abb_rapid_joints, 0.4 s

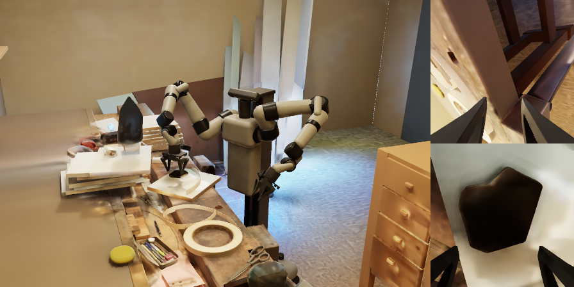R joints 19 152 62 -122 15 -56 -45, 420 -107 113, 4 2 -100, -20 98 1, 76. L joints -70 118 -82 -129 -39 -25 -9, 349 321 98, 60 -27 -76, -49 62 -61, 34. Torso joints 482. Base. Camera 1642 1255 913, -70 -63 -34, -67 74 0
T_ROB_R: MoveAbsJ [18.6,151.7,62.3,-121.7,14.7,-55.6,-44.9], vmax, fine, tool0;
T_ROB_R: g_MoveTo 76.2;
T_ROB_L: MoveAbsJ [-69.6,117.6,-82.2,-129.3,-39.3,-24.9,-9.4], vmax, fine, tool0;
T_ROB_L: g_MoveTo 34.2;
Set_torso [482.3];
Set_base [0.0,0.0,0.0];

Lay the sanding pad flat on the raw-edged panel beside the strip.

T_ROB_R: MoveAbsJ [13.9,150.9,61.8,-117.4,21.9,-61.6,-50.1], vmax, fine, tool0;
T_ROB_R: g_MoveTo 77.5;
T_ROB_L: g_MoveTo 34.7;
Set_base [0.0,-0.1,0.0];
